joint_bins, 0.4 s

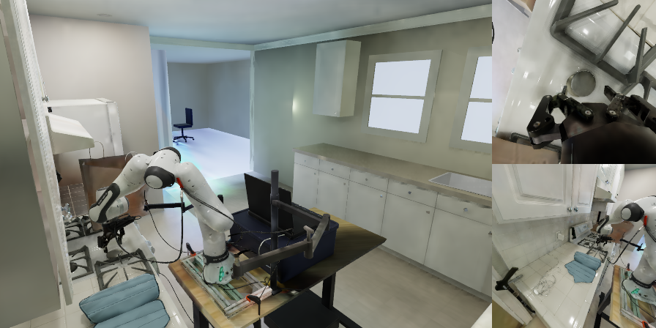R joints 0 27 -48 -123 30 138 -6, 381 -418 28, 0 0 -100, 88 48 0, 89. Camera 604 1079 887, -57 -77 -28, -80 60 0

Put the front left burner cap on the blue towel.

129 129 127 128 129 128 128 255
